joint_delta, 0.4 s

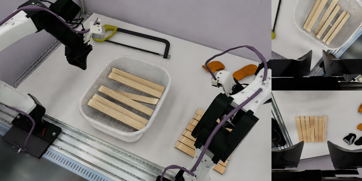R joints -21 91 83 -85 -31 -104, 277 -344 174, 13 52 -84, 99 -15 6, 87. L joints -21 68 76 -69 18 29, 220 185 241, 33 -45 -83, -81 -58 0, 40. Camera -300 -279 904, 56 28 -78, 44 -90 0

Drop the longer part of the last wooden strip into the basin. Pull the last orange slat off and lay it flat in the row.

R505502511455521497501 L500500500500500500501
